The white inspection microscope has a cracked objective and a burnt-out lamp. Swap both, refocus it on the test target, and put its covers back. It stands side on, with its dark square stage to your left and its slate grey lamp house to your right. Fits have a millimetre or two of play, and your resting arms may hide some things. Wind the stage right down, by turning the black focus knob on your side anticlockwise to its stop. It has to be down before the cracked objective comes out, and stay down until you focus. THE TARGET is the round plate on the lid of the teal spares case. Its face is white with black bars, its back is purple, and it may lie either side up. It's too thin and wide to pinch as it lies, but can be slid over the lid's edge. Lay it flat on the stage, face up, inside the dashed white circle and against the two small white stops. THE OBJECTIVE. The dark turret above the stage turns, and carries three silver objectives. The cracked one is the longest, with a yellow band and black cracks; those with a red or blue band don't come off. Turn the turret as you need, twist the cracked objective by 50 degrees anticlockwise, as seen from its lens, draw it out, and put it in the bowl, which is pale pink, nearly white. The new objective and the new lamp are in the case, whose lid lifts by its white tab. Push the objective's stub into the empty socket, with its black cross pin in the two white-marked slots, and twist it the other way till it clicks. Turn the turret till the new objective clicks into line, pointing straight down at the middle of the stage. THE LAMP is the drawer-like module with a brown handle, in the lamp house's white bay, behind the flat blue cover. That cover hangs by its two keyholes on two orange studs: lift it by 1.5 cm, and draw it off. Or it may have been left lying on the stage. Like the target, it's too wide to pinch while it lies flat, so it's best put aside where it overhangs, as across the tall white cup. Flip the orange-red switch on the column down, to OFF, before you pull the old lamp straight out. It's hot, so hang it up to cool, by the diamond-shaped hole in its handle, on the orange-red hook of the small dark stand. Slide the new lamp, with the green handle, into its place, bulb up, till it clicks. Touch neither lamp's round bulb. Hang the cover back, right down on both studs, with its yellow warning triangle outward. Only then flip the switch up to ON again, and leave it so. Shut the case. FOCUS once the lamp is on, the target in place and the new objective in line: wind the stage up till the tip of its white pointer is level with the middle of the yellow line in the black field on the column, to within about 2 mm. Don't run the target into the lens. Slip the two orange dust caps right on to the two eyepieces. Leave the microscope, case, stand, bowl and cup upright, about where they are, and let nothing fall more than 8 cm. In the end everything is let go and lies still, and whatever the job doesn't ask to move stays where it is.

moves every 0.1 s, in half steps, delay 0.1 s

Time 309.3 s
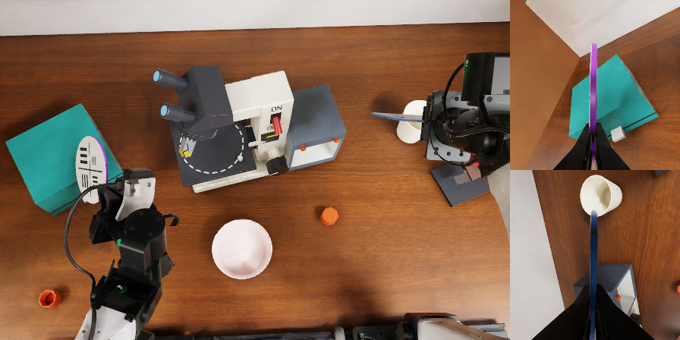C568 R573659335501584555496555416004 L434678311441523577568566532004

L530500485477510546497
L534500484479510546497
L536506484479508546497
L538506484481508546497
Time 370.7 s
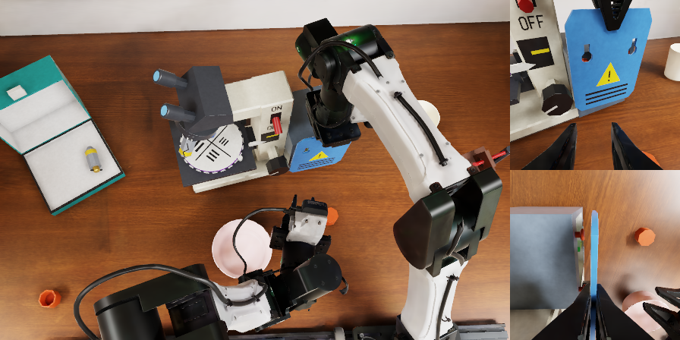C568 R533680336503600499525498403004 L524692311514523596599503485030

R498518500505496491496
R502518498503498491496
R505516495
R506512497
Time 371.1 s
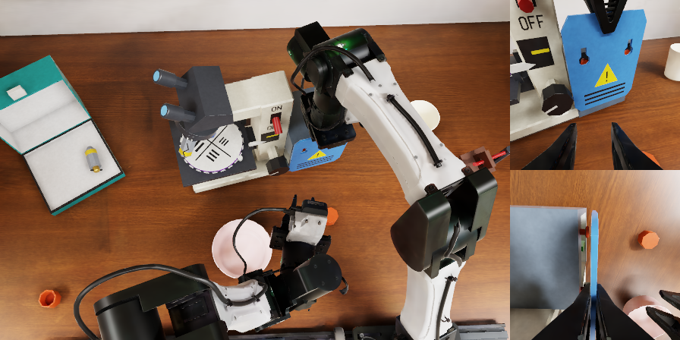C568 R532680336506600502528500404004 L524692311514523596599503485030

R506512497
R505512495
R503512495
R503508495
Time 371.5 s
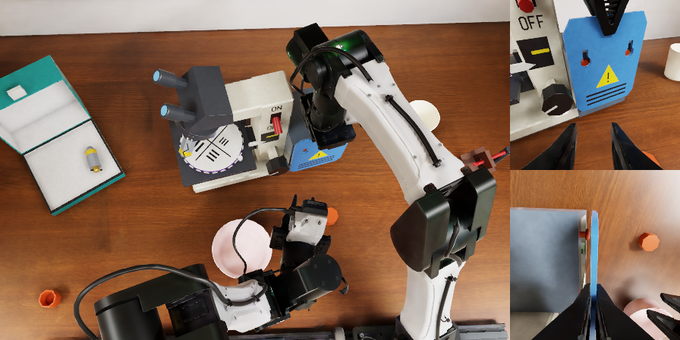C568 R533681336508600502528499404004 L524692311514523596599503485030

hold
hold
hold
hold
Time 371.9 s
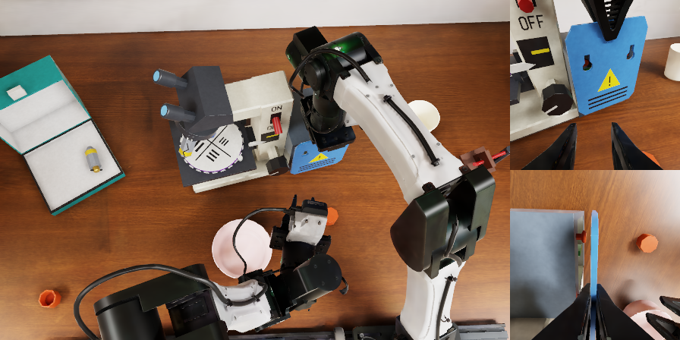C568 R533682336508600501528498404004 L524692311514523596599503485030

R500496500
R500496500
R500496500
R500496500
R500496500
R500496500
R499494504
R499494506502500502496
R497494507
R499494506
R498494512
R495494517
R493494521
R494498523
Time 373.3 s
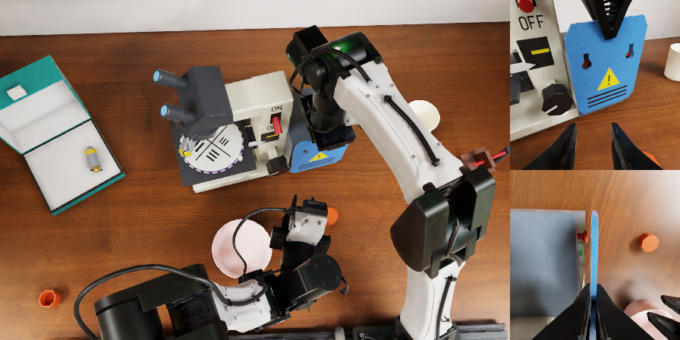C568 R533682336508600502528500404004 L524692311514523596599503485030

R494506525
R494508525
R494508525
R494508523
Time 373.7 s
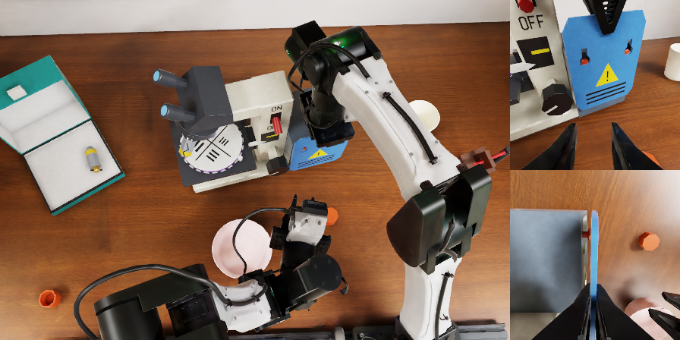C568 R532681337508600501527499404004 L524692311514523596599503485030

R494508523
R496508523
R496508523
R494508523
R493506521
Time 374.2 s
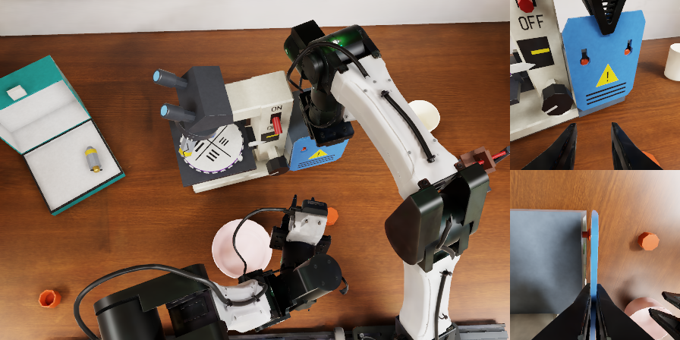C568 R532681337509600500527497404004 L524692311514523596599503485030

R493504519505498503496
R493502517507498503496
R493500517507498503496
R493500517507498503496
R493500517507498503496
R493500517507498503496
R493500517507498503496
R493500517507498503496
R493500517507498503496
R493500517507498503496
R492500515507498503496
R493500517507498503496
R495500517507498503496
R495502517507498503496
R497502517507498503496
R497502517507498503496
R499504518507498503496
R499504518507498503496
R501504520507498503496
R501506520507498503496
R501506520507498503496
R499506518505498503496
R497506519507498503496
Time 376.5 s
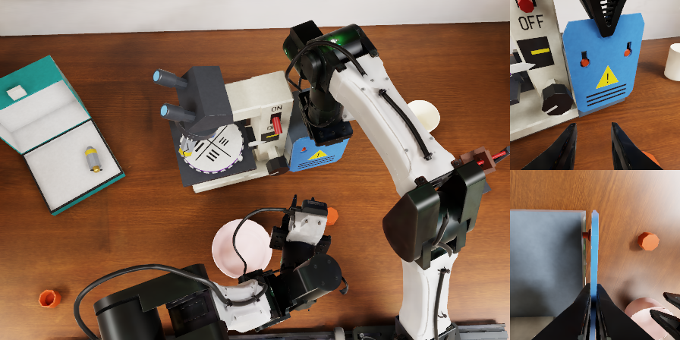C568 R532682338508600500527498404004 L524692311514523596599503485030

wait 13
R501506504
R503510504
R502516502
R502520502
R502520502
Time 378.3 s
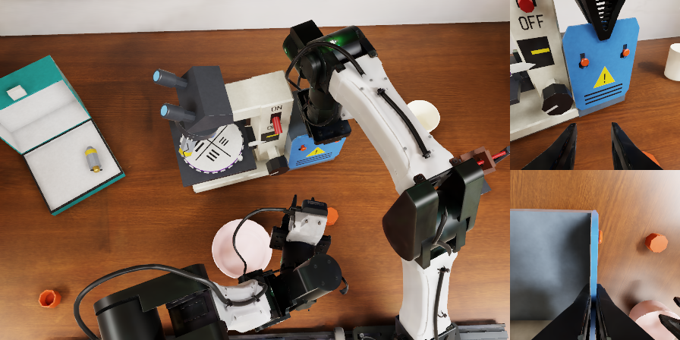C568 R532684339508600501527499404004 L524692311514523596599503485030

R500520502
R500512500
R500506500
R500506500
